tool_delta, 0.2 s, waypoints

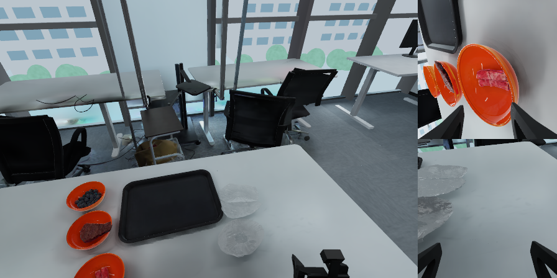R 294 636 287, -1 38 92, 100 3 0, 89. L -295 659 187, -10 68 73, 11 74 -67, 45. Base. Camera 774, 0 58 81, 100 0 0

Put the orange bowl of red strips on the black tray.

R500500500500500500500 L492512495472496496494 B500500500
